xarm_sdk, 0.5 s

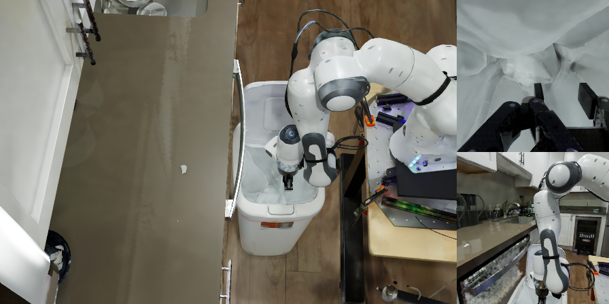R 365 39 -387, -7 0 -100, -8 100 1, 44. Camera 525 849 1403, 3 -45 -89, -100 -8 1
arm.set_servo_cartesian([365.5, 38.8, -387.5, 179.7, -3.9, -175.2])
arm.set_gripper_position(431)

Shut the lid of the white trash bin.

arm.set_servo_cartesian([373.3, 10.0, -300.4, 179.6, -3.2, -175.2])
arm.set_gripper_position(428)
